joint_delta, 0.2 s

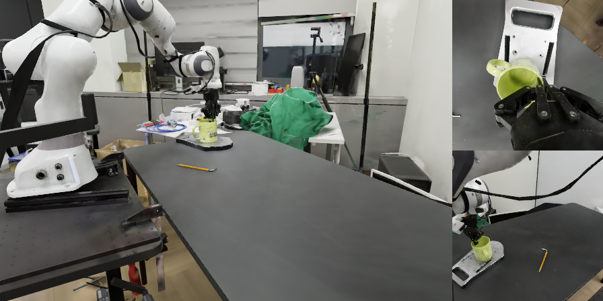R joints 43 49 -16 -83 14 130 81, 624 359 97, 0 -1 -100, 85 53 0, 6. Camera 13 -941 413, 44 84 -30, 88 -47 -2

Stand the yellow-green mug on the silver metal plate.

R497507502507509500489494
